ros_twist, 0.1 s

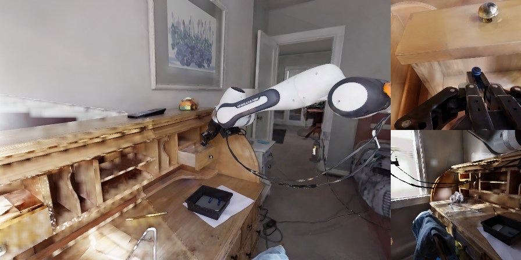R 890 1 251, 56 6 -83, -13 99 -2, 10. Camera 165 670 537, 75 -63 -21, -64 -77 -1

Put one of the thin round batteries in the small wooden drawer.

twist: {linear: {x: 0.045, y: 0.022, z: -0.130}, angular: {x: 0.01, y: 0.01, z: 0.03}}
gripper: {position: 0.000}
